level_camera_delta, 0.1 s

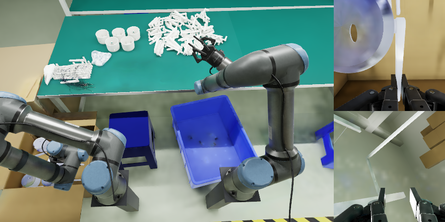R 122 665 803, -79 -32 52, -56 74 -38, 36. L -565 1259 373, 0 100 2, -4 -2 100, 7. Camera 1005, -1 86 52, 100 1 0

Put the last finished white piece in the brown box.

R500500500500500500501 L504506489498498500493
